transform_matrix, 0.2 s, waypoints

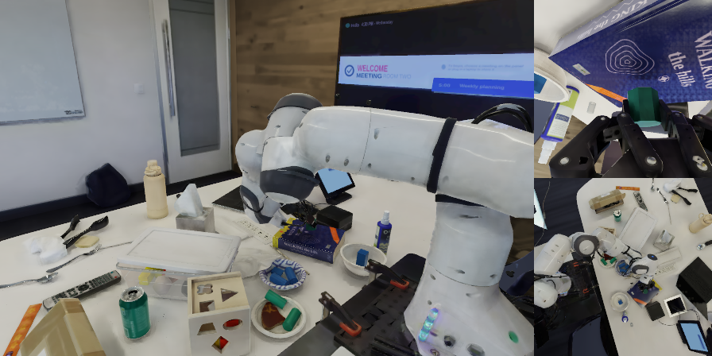R 558 -282 96, -29 -64 -71, 96 -22 -19, 38. Camera -98 565 661, 69 -64 -34, -67 -74 2
matrix: 0.041 0.957 -0.288 0.558 0.737 -0.224 -0.638 -0.282 -0.675 -0.186 -0.714 0.096; gripper: 0.038

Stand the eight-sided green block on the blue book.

matrix: 0.261 0.920 -0.292 0.564 0.654 -0.391 -0.647 -0.279 -0.710 -0.022 -0.704 0.083; gripper: 0.000
